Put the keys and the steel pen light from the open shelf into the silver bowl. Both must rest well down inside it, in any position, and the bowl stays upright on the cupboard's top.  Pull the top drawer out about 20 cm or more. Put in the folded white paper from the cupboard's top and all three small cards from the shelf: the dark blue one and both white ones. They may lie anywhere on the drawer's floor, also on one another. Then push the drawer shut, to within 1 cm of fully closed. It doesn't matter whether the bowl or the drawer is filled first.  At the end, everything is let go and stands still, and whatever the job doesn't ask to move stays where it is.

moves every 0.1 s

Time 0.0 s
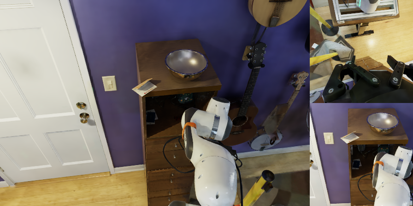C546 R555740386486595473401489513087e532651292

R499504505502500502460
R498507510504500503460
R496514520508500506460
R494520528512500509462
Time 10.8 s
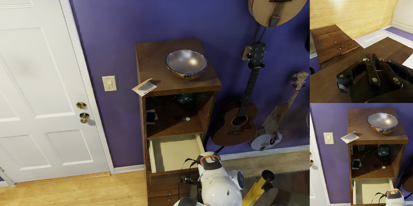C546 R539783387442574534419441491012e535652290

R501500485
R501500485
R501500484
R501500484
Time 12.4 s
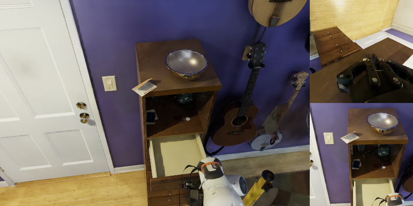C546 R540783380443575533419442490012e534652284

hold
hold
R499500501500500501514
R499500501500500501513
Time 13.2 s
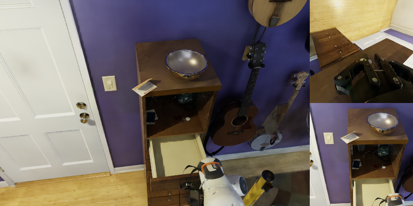C546 R539783379441574532420441490025e534653283

R519475491
R523462487503500499500
R521442491507500498500
R516428497510500497500
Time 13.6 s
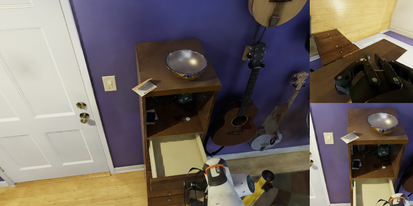C546 R544775376441575531420441489025e531654276

R503425515515498495500
R492428530517497494500
R483449539516496493500e489510477
R478468544514495494500e501501498
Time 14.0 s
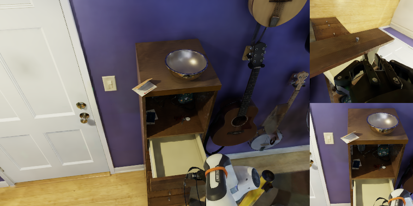C546 R544758382443572538418447479025e526659262

R477484549513496495500
R485494540510497496500
R487499541510497495500
R489500545511497495500
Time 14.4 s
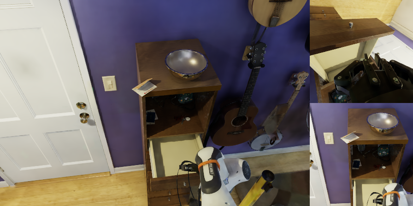C546 R536754392443570542418450471025e530658264

R487500551513497494500
R490500542510498495500
R490502543510497494500
R489501546511497494500
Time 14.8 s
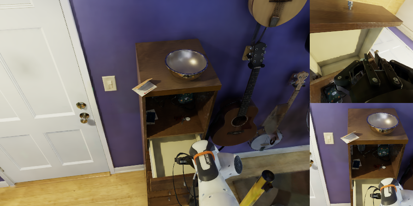C546 R531753402443567547418455464025e534656272

R487500552513497493500
R490501543510498494500
R489502544510497494500
R489502546511497494500
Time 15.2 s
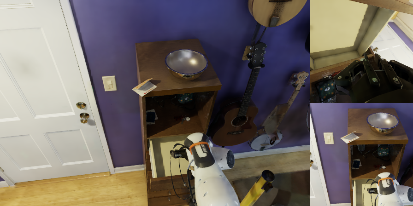C546 R526753414443564551418461457025e536653282

R487501552512497493500
R491503542510498494500
R490504544510498493500
R489504546511498493500
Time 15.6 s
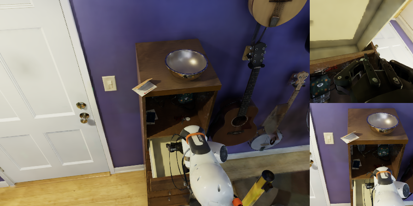C546 R521753425443561555419468451025e536652292

R486502551512498493500
R489503542509499494500
R488505544509498493500
R487505546510498493500
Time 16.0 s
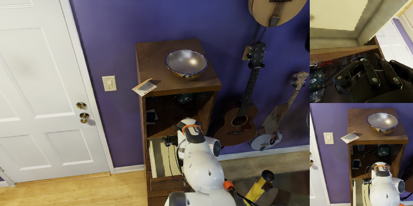C546 R516752436442558558420474446025e534651302

R485504551511498493500
R489505542509499494500
R487507544509499494500
R486507546509499494500
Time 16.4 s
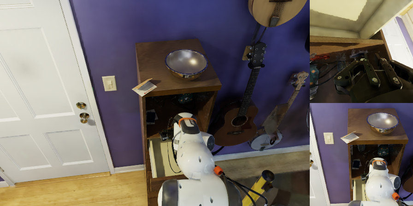C546 R512752446442555561421480442025e531652312

R483506551510499494500
R486506542508499494500
R485508543508499494500
R484509545508499494500
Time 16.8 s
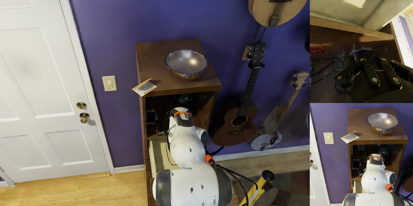C546 R507753456442553562422486439025e528654320

R483508549509499495500
R486508541507500495500
R486509539507500496500
R488509535506500496500
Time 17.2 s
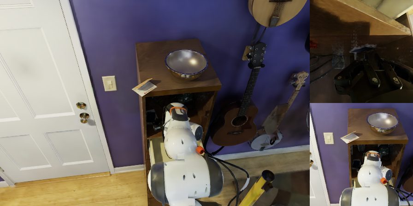C546 R502754467442550564423492437025e524658330

R489508533506500496500
R490507530506500497500
R491506527505500497500
R493506520504501498500
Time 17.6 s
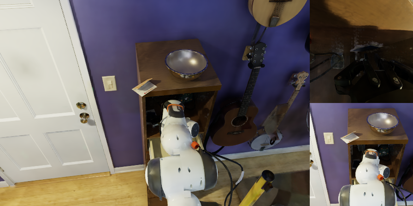C546 R499755474442549565423495436025e522660335

R494505517504501498500
R495504515504501498500
R495504515504501498500
R494504515504501498500
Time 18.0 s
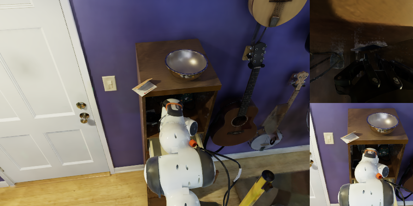C546 R498755477442549566424496436025e521662338

R494505514504501498500
R494505513504501498500
R496505511503501498500
R497505509503501498500
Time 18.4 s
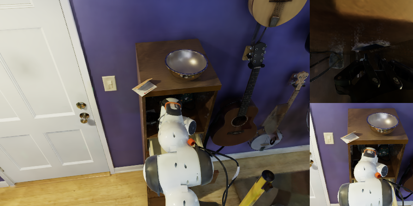C546 R497755479442548566424497435025e520663339

R498504507502501498500
R499504505502501498500
R499504504
R499504504
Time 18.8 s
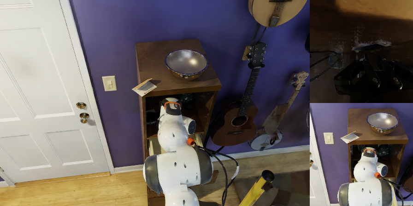C546 R497756480442548566424498435025e520663340

R499504504
R500503503
R502501502
R503500501
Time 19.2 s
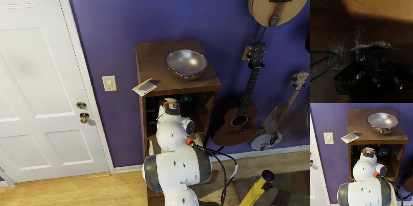C546 R496757481443548567424500436025e520664341

R503499501
R502498500
hold
hold
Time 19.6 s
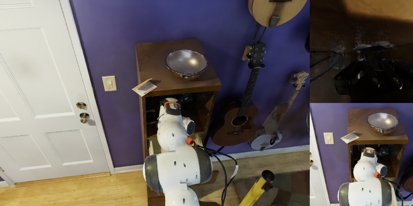C546 R497757481444548567423500436025e520664341

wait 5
R500501499499500499500
R499502500497501498500
R499504500496501497500
R498506500494501496500
R497511500494501496500
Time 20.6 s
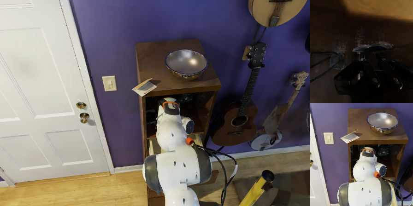C546 R497757481445550567423501437025e520664341

R497516501494501496500
R497522501494500497500
R498526502494500497500
R499527502495500497500
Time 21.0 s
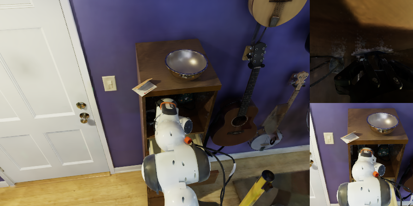C546 R496760481447553566422500437025e519665342

R499527502495500497500
R500527501495500497500
R500527500495500497500
R500527497494500496500
R501527493494500496500
R502527490493500496500
R503527487493500495500
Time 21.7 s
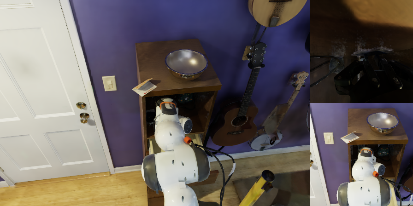C546 R496760481447553566422501437025e519665343

R504527484492500495500
R504527481492500495500
R505527478491500495500
R506527475491500495500
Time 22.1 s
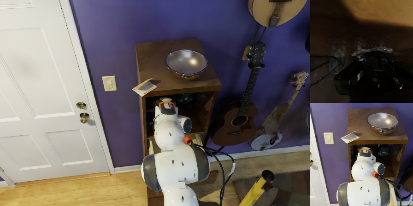C546 R496760481447554565422501437025e519665342

R506527472491500494500
R507527470491500494500
R507527468491500495500
R507528468491500495500
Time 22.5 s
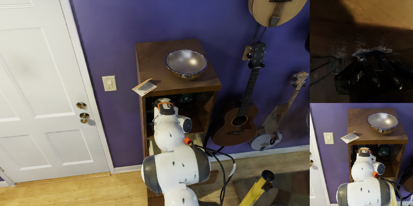C546 R497760480449557565422501437025e519664341

R507528467491499495500
R506528467491499495500
R506528467491499495500
R506527467491500495500
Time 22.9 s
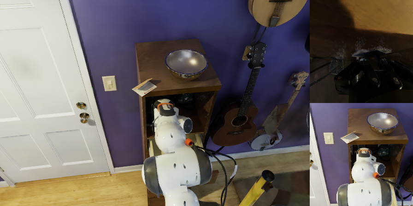C546 R498761476450559564422501437025e519662339

R506527466491500495500
R506528466491500495500
R506527466491499495500
R506527466491499495500
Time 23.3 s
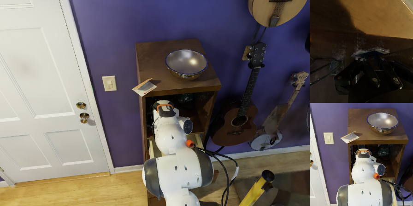C546 R499761473451561563422502437025e520661336

R506527466491499495500
R506527466491499495500
R506527467491499495500
R506527467491500495500
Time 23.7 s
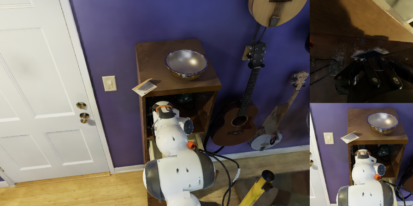C546 R500761470452563561422502437025e520660334

R506527467491500496500
R506527466491500496500
R506527466491499496500
R506527466491499495500
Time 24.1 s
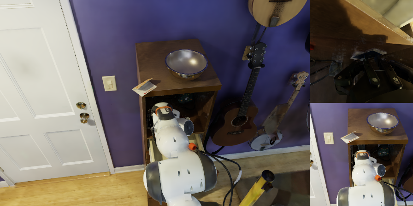C546 R500761467453564560422502437025e521659332

R506527467491500495500
R506527467491500495500
R506527467491500496500
R507526467491500496500
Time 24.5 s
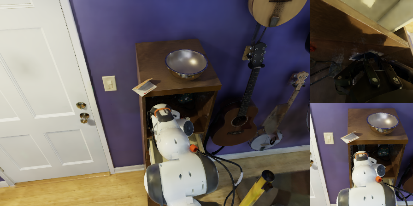C546 R501761464454566559422502437025e521658330

R506526470491500496500
R506526470491500496500
R506526470491500497500
R505526472492500497500
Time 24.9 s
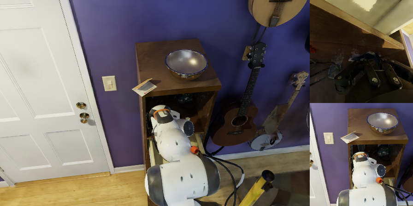C546 R502761461455568558422502437025e522657328

R506525471492500497500
R506525470492500497500
R506525472492500497500
R505525474492500497500
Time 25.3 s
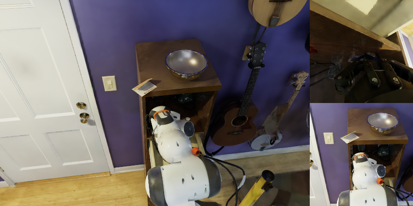C546 R502761459455569557423502437025e523656327

R504525476493500497500
R504525478493500498500
R503524480493500498500
R503523481493500498500
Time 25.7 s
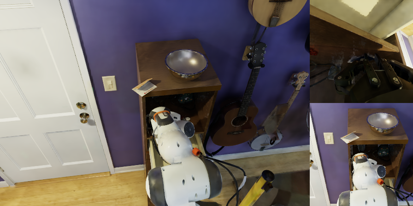C546 R503762458456570557422502437025e523656326

R502523481493500498500
R502523481494500498500
R501511483495499498478
R500499485496498499478
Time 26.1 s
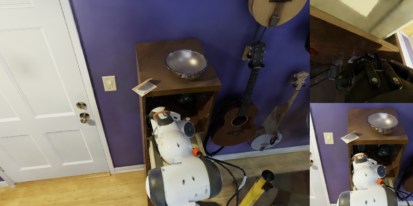C546 R503762458456570556422502437017e523656326

R496498486497497500481
R491497487498496502490
R486500489498495502500
R483504490498494503500
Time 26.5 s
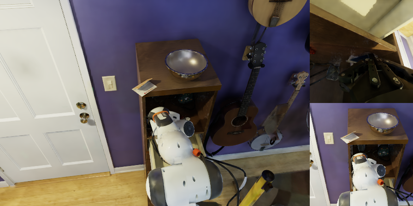C546 R501761457455570555424502435002e523656325

R486506492499494502500
R490508495500495502500
R494507500500497502498
R495506505500498503498
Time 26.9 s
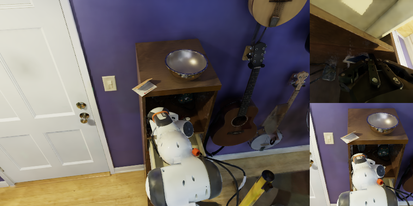C546 R499762457453570554426502433002e523656326

R495505511500498503498
R496505516500498503498
R497505519
R499505519
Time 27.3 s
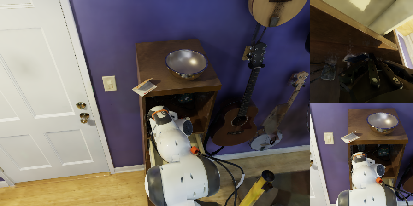C546 R498762460452569554426501433002e522657328

R500505517
R500505515
R501505514
R501506513499499502498
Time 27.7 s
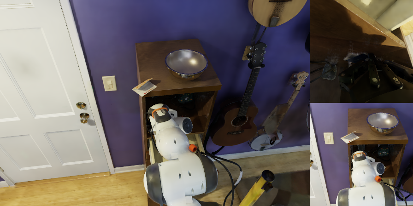C546 R498761464451568555426502432002e521658331

R501506512
R501506511500499503498
R501506508
R501506505
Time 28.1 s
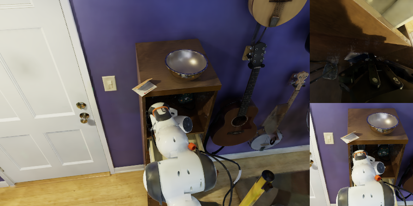C546 R498761466451567555426501433002e521659332

R501506503
R500506502
R501506502
R501506501
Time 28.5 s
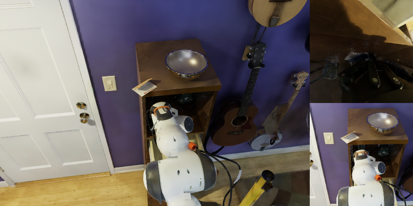C546 R498761467449566555427500432002e521659333

R501506501
R500506500
R500506499
R500506499
R500506499
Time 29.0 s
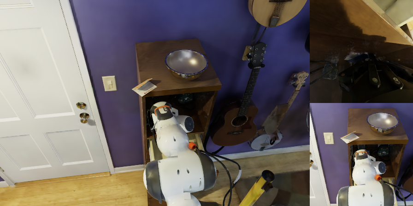C546 R498761467449566555427500432002e521659333

R500500498499500499523
R500494496499500499523
R501488498500501500520
R501482500500502500511
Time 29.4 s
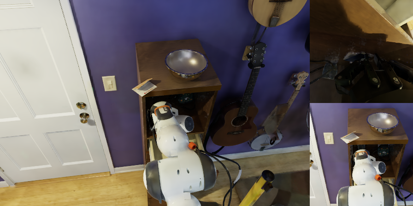C546 R498761468448566555427500432024e521660334

R501483508502504502500
R500485515504506503500
R499488521505508505500
R500493526507509505500
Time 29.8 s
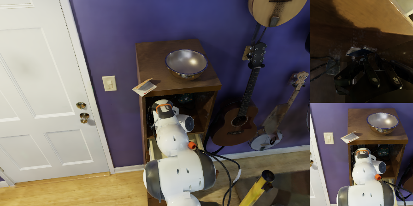C546 R497758471448561560424499435026e520660335

R501497529507509504500
R502499530507509503500
R501505525505507502500
R501510519503506500500
